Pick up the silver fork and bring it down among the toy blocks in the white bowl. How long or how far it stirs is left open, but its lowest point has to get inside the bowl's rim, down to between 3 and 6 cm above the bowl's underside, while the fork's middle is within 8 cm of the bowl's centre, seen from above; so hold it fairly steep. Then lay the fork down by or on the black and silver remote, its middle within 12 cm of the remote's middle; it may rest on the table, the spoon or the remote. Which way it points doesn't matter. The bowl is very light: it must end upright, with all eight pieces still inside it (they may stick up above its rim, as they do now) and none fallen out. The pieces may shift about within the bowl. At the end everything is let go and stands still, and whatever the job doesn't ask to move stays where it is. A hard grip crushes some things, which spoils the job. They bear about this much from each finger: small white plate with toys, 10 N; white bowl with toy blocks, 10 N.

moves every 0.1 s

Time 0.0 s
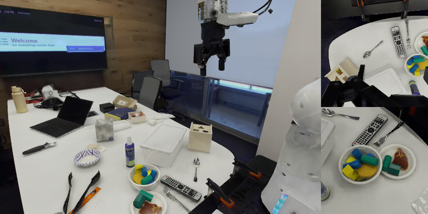C520 R547525401514599505417514446087e624459315

R496522498499499500500
R491545496498498500500
R487565494497497501493
R484577491496497501493
R484579489496497501491
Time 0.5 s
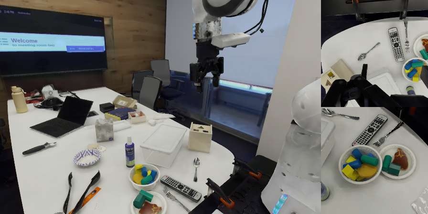C520 R544542400514599503419513443080e622457318

R484578489496497501500
R484577489496498502494
R483576489496498502500
R483576489495498501494
R483576488495498501500
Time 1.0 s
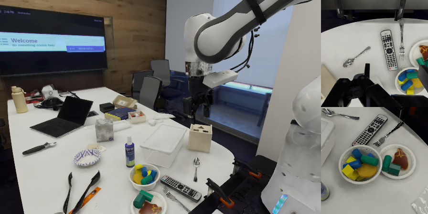C520 R539567398513599500422510439073e615452327

R482577488495499501494
R482578488495499501500
R482578488495499501494
R482579489495499500500
R482579490495499500495
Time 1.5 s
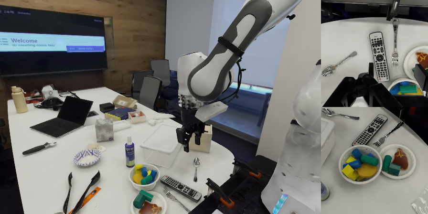C520 R533597394511599496424505435063e593449349

R483580492496499499500
R482581494496499499500
R480581495496499500500
R481583497494499500491
R482584498494498500491
